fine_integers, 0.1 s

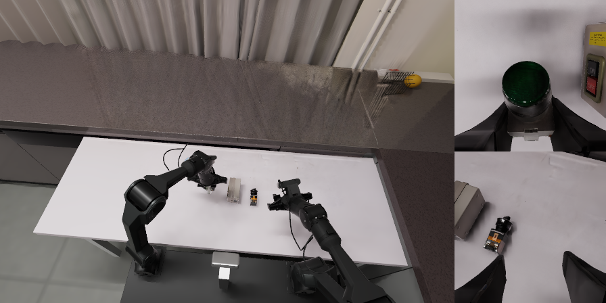R 243 -192 175, 62 24 -75, 36 -93 1, 47. L 296 93 84, 5 -8 -100, -4 -100 8, 30. Camera -164 -8 1015, 57 4 -82, 9 -100 2
24263,-19220,17465,-27738,-5224,-10596,4722,29562,9294,8447,30593,-636,827,2992

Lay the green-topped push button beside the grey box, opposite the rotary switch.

24267,-19221,17447,-27747,-5212,-10588,4748,25843,10049,5521,31604,-137,-3016,0
